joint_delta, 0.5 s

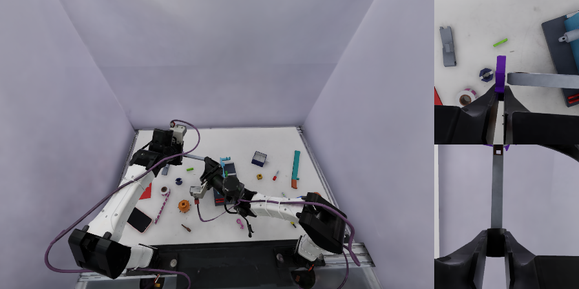R joints 56 99 53 43 13 -90, 344 72 252, 73 68 -3, 2 3 100, 20. L joints -17 85 83 -44 1 -1, 371 190 249, 67 -21 -71, -29 -96 2, 8. Camera -55 41 878, 62 -2 -79, -4 -100 0

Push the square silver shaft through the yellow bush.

R500500500500500501487 L482503504496491487492
